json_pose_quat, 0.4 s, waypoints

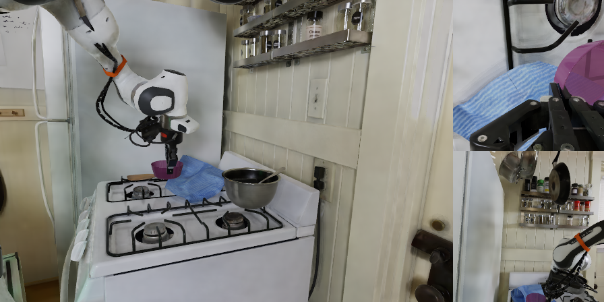R 537 206 109, 9 26 -96, 32 91 27, 3. Camera 74 -656 361, 63 75 -18, 77 -64 4
{"arm": {"position": [0.537, 0.206, 0.109], "rotation": [0.022, 0.168, 0.976, 0.135], "gripper": 0.003}}

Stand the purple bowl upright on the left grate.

{"arm": {"position": [0.537, 0.206, 0.105], "rotation": [0.021, 0.167, 0.977, 0.134], "gripper": 0.000}}
